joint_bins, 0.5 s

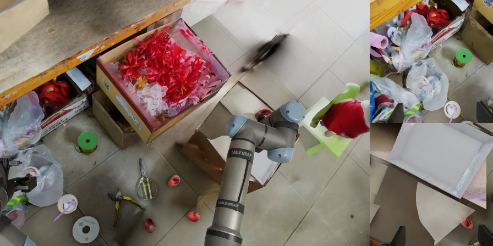R joints -111 -103 -75 -86 88 86, 522 -576 522, 8 -7 -99, -95 29 -10, 88. L joints -45 -52 -111 -85 70 40, 371 276 603, 48 0 -88, 1 -100 0, 87. Camera 157 17 1525, 38 -27 -89, -9 -96 25

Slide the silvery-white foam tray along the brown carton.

108 103 146 124 132 164 255 128 128 128 128 128 128 254
